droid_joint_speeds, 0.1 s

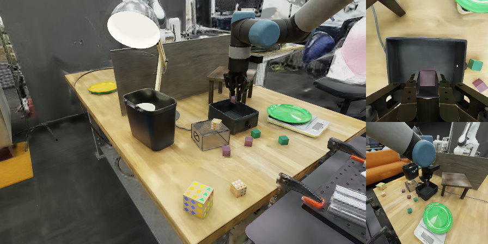R joints -201 -54 91 -127 -90 75, 665 -115 120, -1 1 -100, -99 10 1, 24. Camera 136 555 466, 69 -53 -48, -62 -79 -2

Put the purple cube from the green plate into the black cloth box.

[0.00, 0.07, 0.01, -0.09, 0.00, 0.02, 1.00]
